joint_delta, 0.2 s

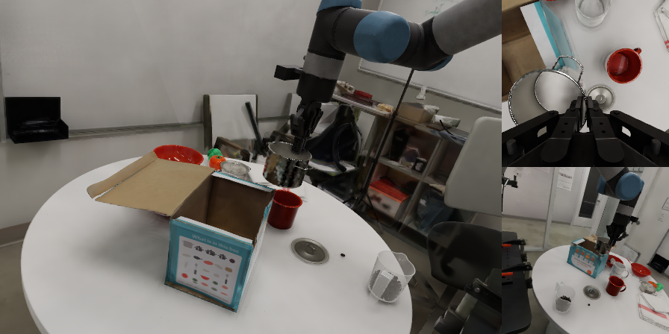R joints -201 -64 99 -125 -90 -33, 613 -96 272, 0 0 -100, 20 -98 0, 5. Camera 237 520 506, 57 -71 -40, -70 -68 22

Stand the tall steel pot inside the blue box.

R612520495485500683495
